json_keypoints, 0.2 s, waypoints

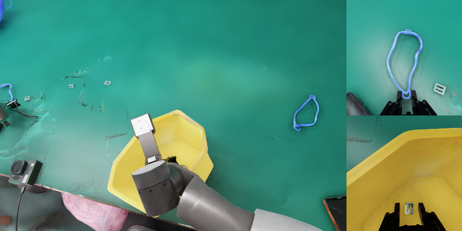R 377 22 39, 43 27 -86, 53 -85 0, 34. L 457 656 19, 39 59 -71, 81 -59 -5, 15. Camera 185 -166 706, 45 26 -86, 27 -95 -14
{"right": {"points": [325.9, -10.4, 143.2, 362.6, 44.3, 39.4, 391.2, -1.0, 39.5]}, "left": {"points": [410.3, 584.8, 103.7, 471.6, 645.2, 18.2, 443.1, 666.0, 19.8]}}

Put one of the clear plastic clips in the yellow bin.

{"right": {"points": [325.7, -9.9, 143.3, 362.4, 44.9, 39.4, 391.2, -0.8, 39.6]}, "left": {"points": [410.6, 584.2, 98.7, 465.6, 649.1, 13.5, 449.4, 660.9, 14.4]}}
